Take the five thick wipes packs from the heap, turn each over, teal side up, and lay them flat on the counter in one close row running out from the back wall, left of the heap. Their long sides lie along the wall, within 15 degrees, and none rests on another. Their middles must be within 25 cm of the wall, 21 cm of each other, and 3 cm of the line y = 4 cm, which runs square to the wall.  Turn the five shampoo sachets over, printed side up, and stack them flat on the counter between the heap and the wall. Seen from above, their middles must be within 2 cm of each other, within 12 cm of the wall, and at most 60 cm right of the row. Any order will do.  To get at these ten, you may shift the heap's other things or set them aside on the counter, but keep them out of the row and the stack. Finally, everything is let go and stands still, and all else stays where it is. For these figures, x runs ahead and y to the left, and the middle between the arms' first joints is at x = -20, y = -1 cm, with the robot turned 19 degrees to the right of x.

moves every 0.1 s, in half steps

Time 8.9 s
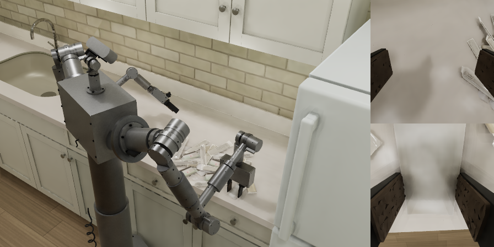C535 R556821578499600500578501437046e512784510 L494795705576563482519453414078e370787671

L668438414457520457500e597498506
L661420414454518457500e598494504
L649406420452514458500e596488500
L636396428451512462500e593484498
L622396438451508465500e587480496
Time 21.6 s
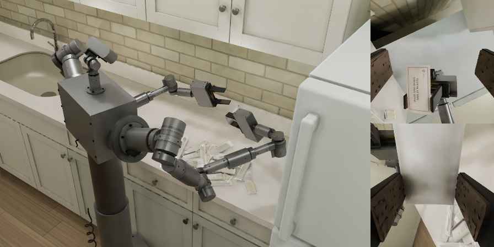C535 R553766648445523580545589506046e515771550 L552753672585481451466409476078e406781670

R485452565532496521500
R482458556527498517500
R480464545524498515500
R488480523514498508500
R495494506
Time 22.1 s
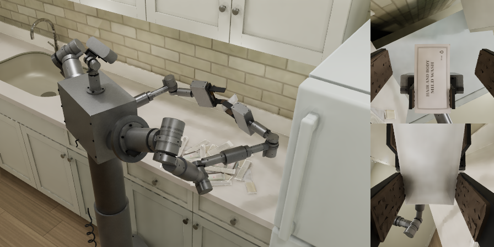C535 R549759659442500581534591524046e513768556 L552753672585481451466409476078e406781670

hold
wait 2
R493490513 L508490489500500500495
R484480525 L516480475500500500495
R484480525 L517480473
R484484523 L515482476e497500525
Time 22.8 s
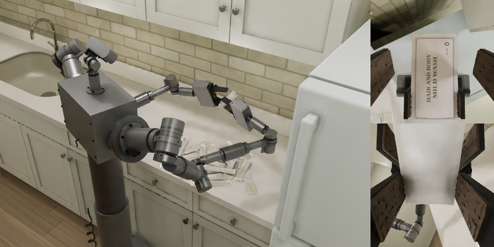C535 R547755662442499582534591525046e512767558 L555750668585481451465409476074e408780670

R491490513 L508490489500500500495e492502529
R496496502 L502500501500498500495
L500500500500500500493
L498502499500500500493
L500500500500500500493
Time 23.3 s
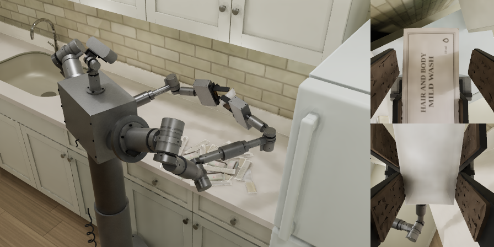C535 R547754664442499582534591525046e511766559 L555748667585480451465409476063e407780673

L500500500500500500493
L500500500500500500493
L500500500500500500493
L500500500500500500493
L500500500500500500493
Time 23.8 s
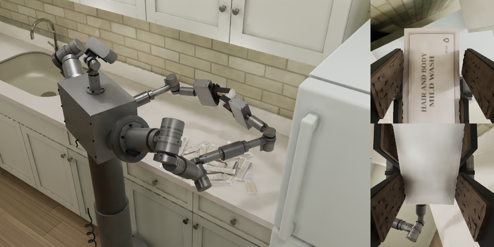C535 R546754664442499582534591525046e511766559 L555748667585480451465409476051e407780673

L500500500500500500493
L500500500500500500493
L500500500500500500493
L500500500500500500495
L500500500500500500495
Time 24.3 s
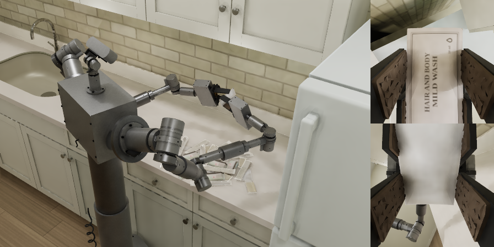C535 R546754663442499582534591525046e511766559 L556749667585481452465409476046e407780673

L500500500500500500506
hold
hold
hold
R500500500500500500514
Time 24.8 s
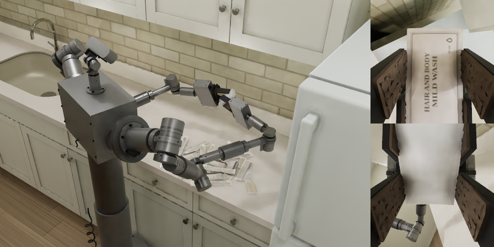C535 R546754663442499582534591525050e511766559 L556749667585481452465409476046e407780673

R500500500500500500513
hold
hold
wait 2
R519480474
R539460447
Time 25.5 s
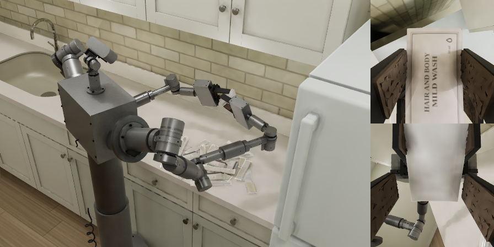C535 R548751660442500581534591524059e513766558 L556749667585481452465409476046e407780673

R547450435
R547450435
R547452435500502500495
R545452434500500500495
R527472463500500500494
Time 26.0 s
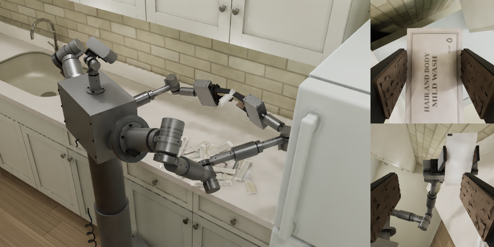C535 R560739644443499582534591524054e521765555 L556749667585481452465409476046e407780673

R510492490501500498495
hold
hold
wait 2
L505508486505504504500e506498505
L520534452517512510500e520490520
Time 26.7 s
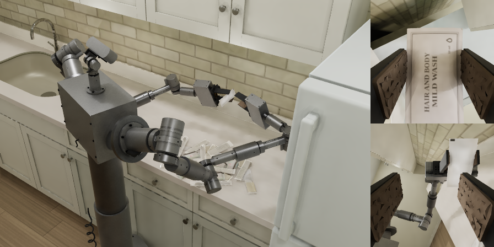C535 R561739643443499582534591525051e522765555 L556751665585484449467409474046e409779674

L534570419532522521500e542478538
L542608404549528531500e560462553
L540640425565528540500e575448564
L533662475576524545500e582432567
L526662546585514547500e586420565
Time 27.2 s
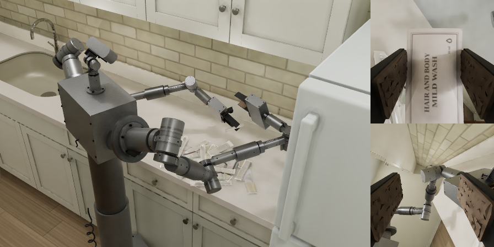C535 R561739643443499582534591525051e522765555 L565787650567543439487427433046e424767688

L522640622590502546500e581410561
L521598683589490540500e575406554
L516548717584482531500e563410543
L512504716572480523500e550420534
L507478678555480515500e537434524
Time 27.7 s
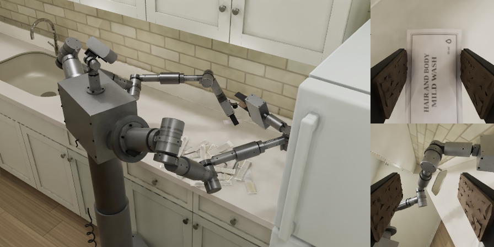C535 R561739643443499582534591525051e522765555 L568805698548587497513490401046e440747699

L503472608534488507500e521460512
L501484543513496502500e508484506
L500496507
hold
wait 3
L503528502e503502492
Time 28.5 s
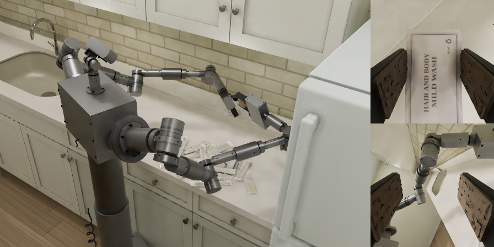C535 R561739643443499582534591525051e522765555 L569802709547588509517500401046e443742701

L506580505e504508478
L502592504e503510475
L497548500e501506488
L498510499
hold
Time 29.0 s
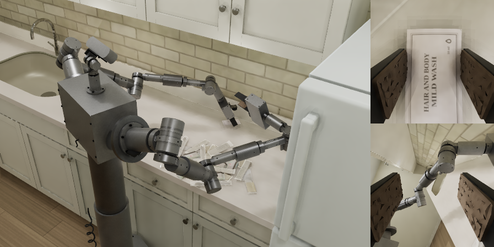C535 R561739643443499582534591525051e522765555 L568816709546589508517500402046e443744697

hold
hold
L503502500
L500504500
L500504500
L500506500
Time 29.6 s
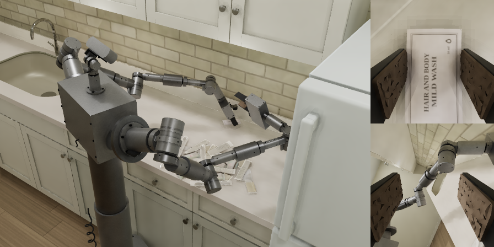C535 R561739643443499582534591525051e522765555 L569816709546588508517500402046e443744697

L500506500
L500506500
L500504500
L500504500
L500506500
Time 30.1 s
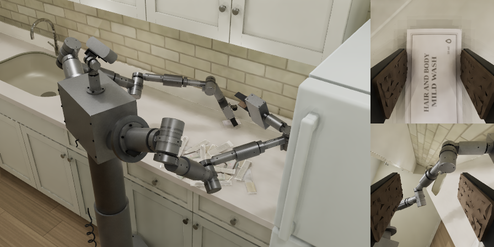C535 R561739643443499582534591525051e522765555 L569817710546588508518500402046e443744697

L500506500
L500506500
L501506498
L500506500
hold
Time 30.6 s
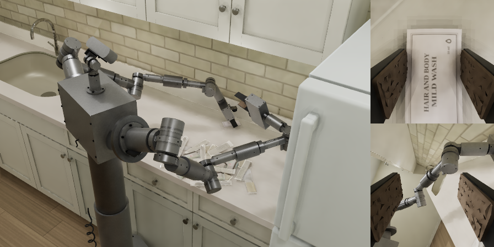C535 R561739643443499582534591525051e522765555 L569819710546588509518500402046e443744697

L500504500
L500506500
L500506500
L500504500
L501506498
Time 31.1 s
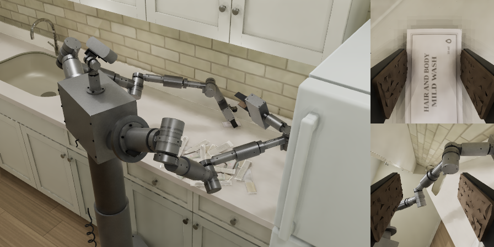C535 R561739643443499582534591525051e522765555 L569819710547588509517501402046e443744696

L501506498
L500500500
L500500500
L498500499
L497498500
hold
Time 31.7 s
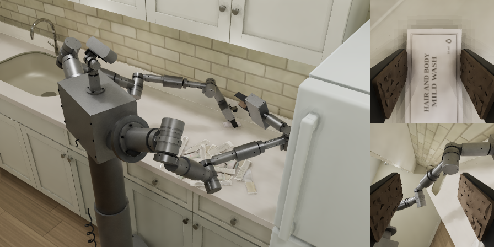C535 R561739643443499582534591525051e522765555 L570819710547588509517501401046e443744696

hold
L500498500
L500494500
L500496500500500500514
L500498500500500500509
hold
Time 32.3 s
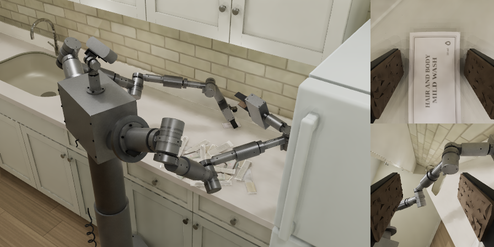C535 R561739643443499582534591525051e522765555 L569819710546588509517501401056e443744697

hold
hold
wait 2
L500480500
L500460500
L500448500
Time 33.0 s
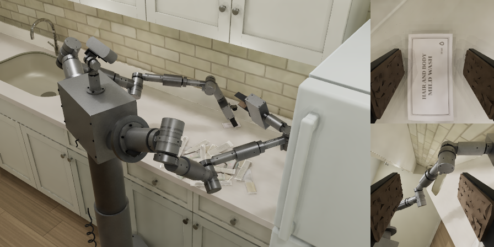C535 R561739643443499582534591525051e522765555 L569815708546588508517500401055e443744698

L499444502
L500466500
L502490501
hold
hold
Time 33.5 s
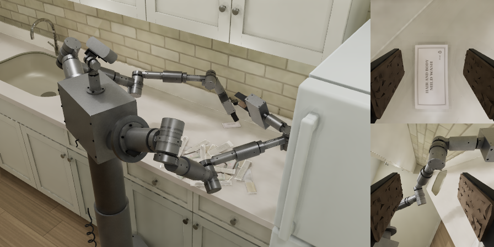C535 R561739643443499582534591525051e522765555 L569808709547588509517501401055e443743699

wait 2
R492508501496500499500e496502499
R472530504482496497500e491508496
R445558507467492494500e486512492
R420586504454488489500e478518489
R404610497442488485500e472522484
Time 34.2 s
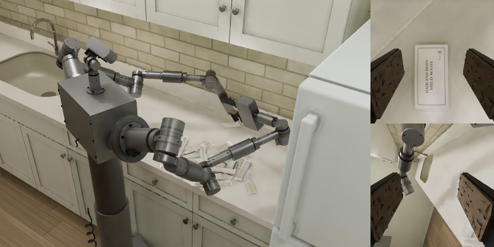C535 R548753644438525575539592501051e518768553 L569808709547588508517501401055e443743699

R396626484432490481500e466526483
R393636467428494477500e461528479
R396634452426498473500e459530475
R404626438426502469500e458530472
R414612428433508464500e457530471
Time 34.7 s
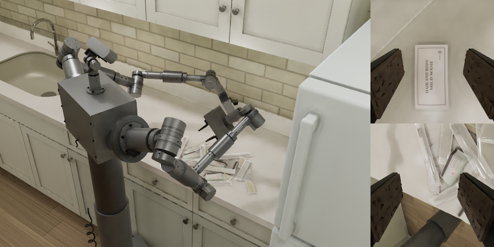C535 R521786633450578537557562447051e509775547 L569808709547588508517501401055e443743699

R423594422441512459500e456528468
R432574424449516458500e458524469
R442556426458518459500e461522472
R452538433468516462500e467518474
R459524443477516466500e472514477
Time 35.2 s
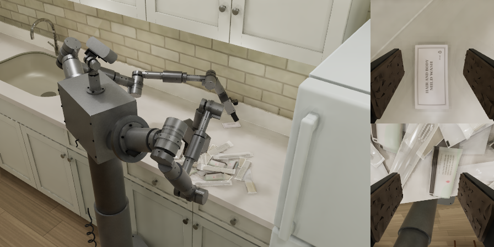C535 R506802614486599506560513421051e499781540 L569808709547588508517501401055e443743699

R467512454484514471500e477512481
R475506467491510479500e482508487
R486502482497506488500e489504492
R496502492e495502496
hold
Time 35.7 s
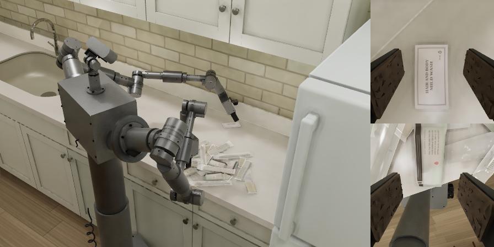C535 R501803608500600500556500417051e495783536 L569808709547588508517501401055e443743699

hold
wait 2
R500524503e495504489
R499572502e485514462
R497584498e483514455
R498546496e490508476
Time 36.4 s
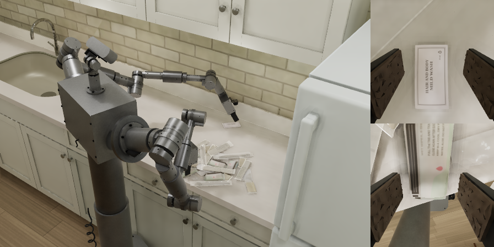C535 R500815608499600500556500417051e493784531 L569808709547588508517501401055e443743699

R500512497
hold
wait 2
R500504500
R500506500
R499508502
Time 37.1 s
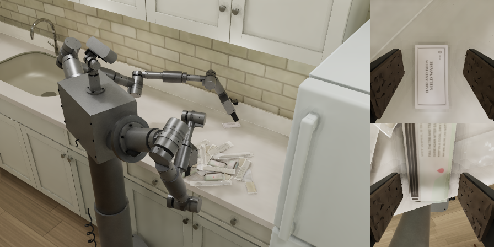C535 R500816608499600500556500417051e492785530 L569808709547588508517501401055e443743699

R499506502
R500506500
R500508500
R500508500
R500506500
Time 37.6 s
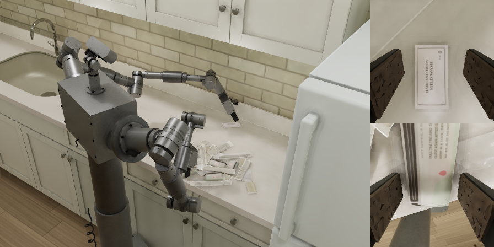C535 R500818608499600500556500417051e492785529 L569808709547588508517501401055e443743699

R500506500
R500508500
R501508498e510500497
R500506500e511500498
R500502500500502500495
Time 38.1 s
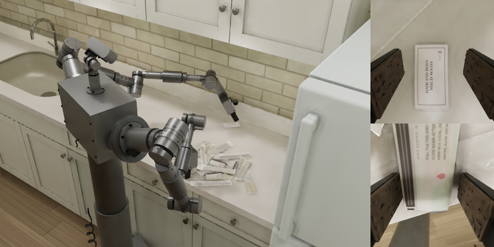C535 R500820608499600500555500417050e493785528 L569808709547588508517501401055e443743699

R500500500500502500495
R500500500500500500493
R500500500500500500493
R500500500500500500493
R500500500500500500493
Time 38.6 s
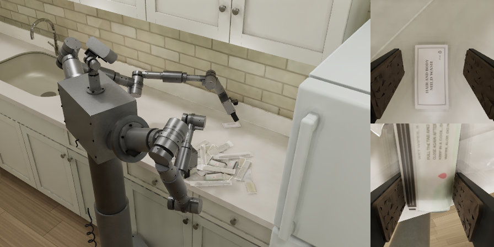C535 R500820608499600500555500417040e493785528 L569808709547588508517501401055e443743699

R500500500500500500493
R500500500500500500493
R500500500500500500495
R500500500500500500495
R500500500500500500506
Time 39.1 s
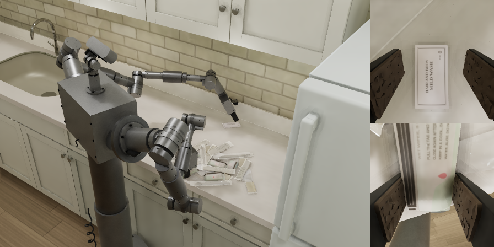C535 R500820608499600500555500417039e493785528 L569808709547588508517501401055e443743699

hold
hold
hold
R500488500 L500500500500500500508
R500476500 L499500502500500500508
R500482500
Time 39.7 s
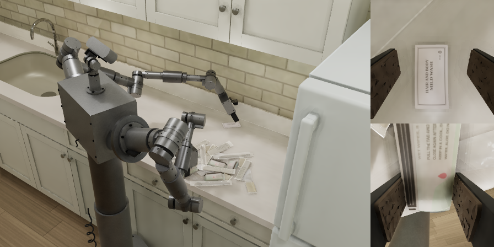C535 R501818608500600500555500417039e494785529 L569808709547588508517501401063e443743699

R500482500
R500474500
R500470500
R500472500
R499484502
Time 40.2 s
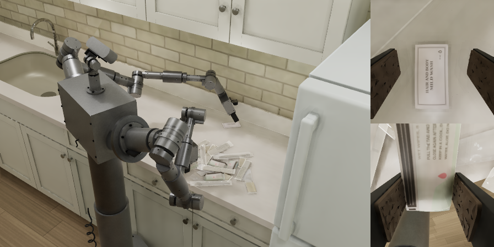C535 R501811608500600500555500417039e495784532 L569808709547588508517501401063e442743700

R508486513508498503500 L492490497494502498500
R520480524515494506500 L483480493486504495500
R530470537527492510500 L473472493478506489500
R539464545533490512500 L464466491472508487500
R540462547535490513500 L460464493471508489500
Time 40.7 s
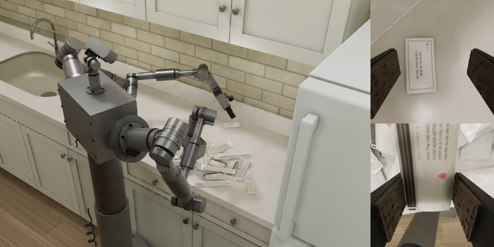C535 R507804617491597521560522423039e497784531 L563801706553584490510482402063e433750707

R539460548535492513500 L463462490471508489500
R539460548535492513500 L462460487471508486500
R541462549535490513500 L462460487471508486500
R539460548535490513500 L464462489469508488500
R539460548535490513500 L464462489471508489500
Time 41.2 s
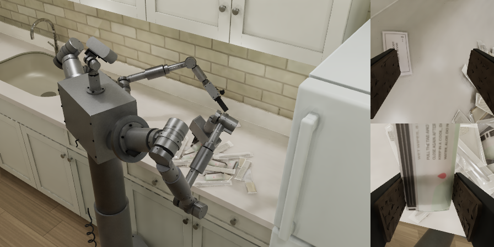C535 R517793630477584549563552442039e500784529 L554790702560571464499456410063e422758712

R537460551537490514500 L463460486471508489500
R537460551537492514500 L463458486471508486500
R535458550535492513500 L465460484471508486500
R535458550535490513500 L465460484469510488500
R534458552535490513500 L466458483469510488500
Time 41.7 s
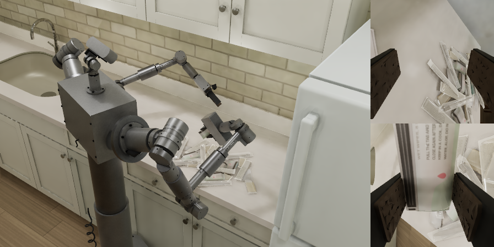C535 R527783643462560571559574469039e502782532 L545779697563551442485434427063e414764712

R533458553535490513500 L467458481472508487500
R532456555537490514500 L468460479472508487500
R531456557535490516500 L470460476469508488500
R525456558535490513500 L473458473469508488500
R522456558535490513500 L475456470471510486500
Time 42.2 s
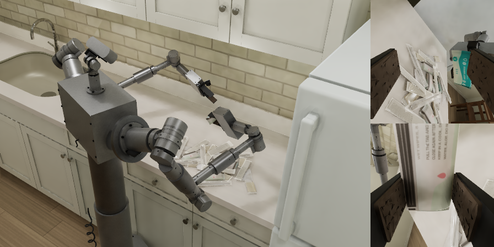C535 R535773658450529581551586501039e507778540 L537767691563525426471420448063e410769709

R517456559535490513500 L485458467471510486500
R513454561535490513500 L494458464471508489500
R498460553531490512500 L502462467475508490500
R488466543526492512500 L507466473478508489500
R481470536515496506500 L516472475486504495500
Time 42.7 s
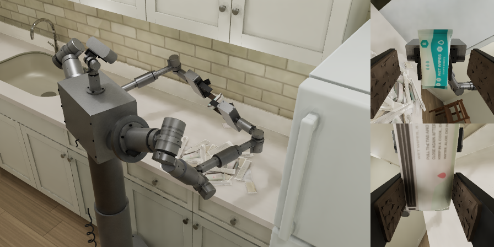C535 R535763671442501581541587528039e511772551 L536758683559502419460414469063e412770704

R479474532 L521474471
R481478526 L519478474
R485482521 L515482479
R492490511 L508492489500500500495
R498498503 L502498497500500500495
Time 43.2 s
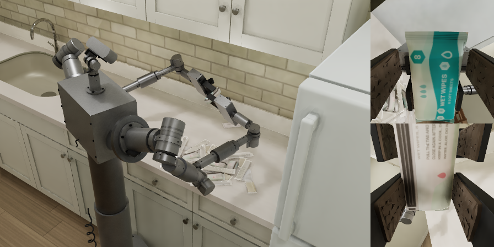C535 R532759676442499581540587530039e510770554 L540754678558500419460413471059e415770702

L500500500500500500493
L500500500500500500493
L500500500500500500493
L500500500500500500493
L500498500500500500493
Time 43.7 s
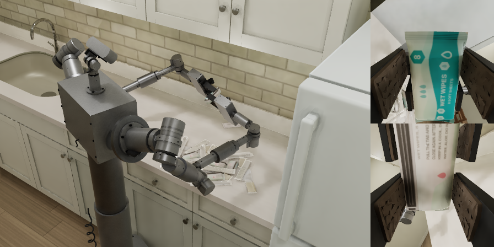C535 R532759676442499581540587530039e510770554 L540754678558500419460413471047e415770702

L500500500500500500493
L500500500500500500493
L500500500500500500493
L500500500500500500493
L500500500500500500493
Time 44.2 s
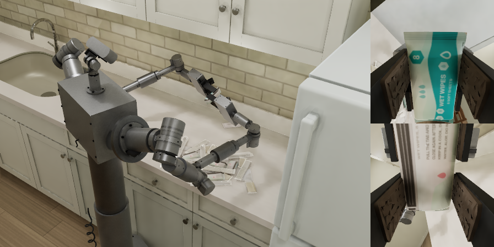C535 R532759676442500581540587529039e510770554 L540754678558500419460413471039e415770702

L500500500501500498495
L500500500500500500495
L500500500500500500506
hold
hold
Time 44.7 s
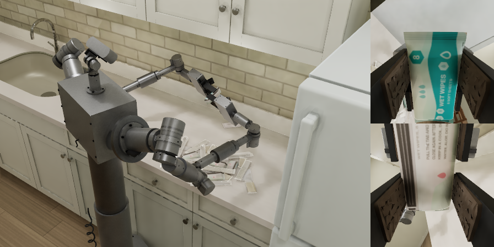C535 R532759676442500581540587529039e510770554 L540754678558500419460413471039e415770702

hold
R500500500500500500514
R500500500500500500512
hold
hold
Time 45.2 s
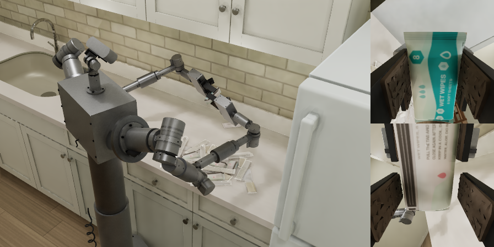C535 R532759676442500581540587529051e510770554 L540754678558500419460413471039e415770702

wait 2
R523474468
R547450435
R558442423
R558442423
R533468457
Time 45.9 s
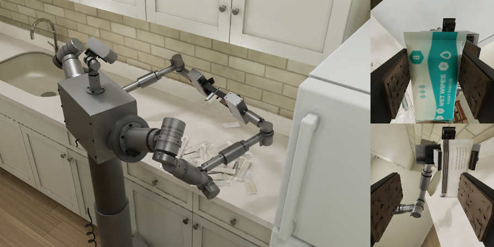C535 R543746662442499581540587530051e515771550 L540753677558500418459414471039e416770701

R511492488
hold
hold
hold
L500512493508502503500e502496504
L502546477526510504500e513484517
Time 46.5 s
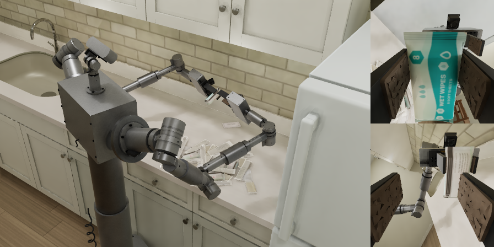C535 R544745661442499581541586530051e516771549 L540756676557505418460415467039e417768703

L502592470551520508500e527466532
L495630484575528512500e537450541
L481654523591532517500e542438548
L468660578599536520500e542428550
L458644640604536523500e544420549
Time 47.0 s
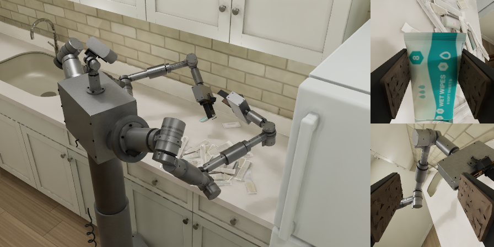C535 R544745661442499581541586530051e516771549 L535794684529571436454452426039e425754713

L452604690602532527500e540418544
L448558712593526528500e533422539
L451516704580520526500e525432530
L461490667561514522500e519448521
L475484603537508514500e512468511
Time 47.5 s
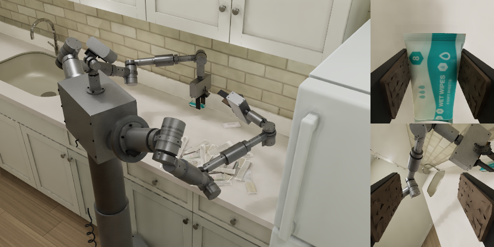C535 R544745661442499581541586530051e516771549 L523804732501600497443498418039e433738721

L492490539514502505500e504488505
L500496507
hold
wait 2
L500528500e499510494
L500582500e498524482
